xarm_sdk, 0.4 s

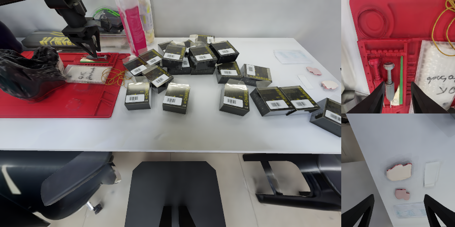R 496 -552 79, 16 -2 -99, 13 99 1, 71. L 643 318 48, -1 -1 -100, -100 3 1, 38. Base. Camera 220 24 299, 49 0 -87, 0 -100 0
right.set_servo_cartesian([496.2, -552.2, 78.7, 179.7, 9.3, 172.5])
right.set_gripper_position(606)
left.set_servo_cartesian([643.0, 318.1, 47.9, 179.6, -0.7, -91.5])
left.set_gripper_position(321)
base.move(0.0, 0.0, 0.0)

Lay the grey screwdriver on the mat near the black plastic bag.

right.set_servo_cartesian([495.8, -554.7, 81.0, 179.7, 9.7, 172.1])
right.set_gripper_position(612)
left.set_servo_cartesian([643.4, 318.0, 49.8, 179.8, -0.6, -91.5])
left.set_gripper_position(316)
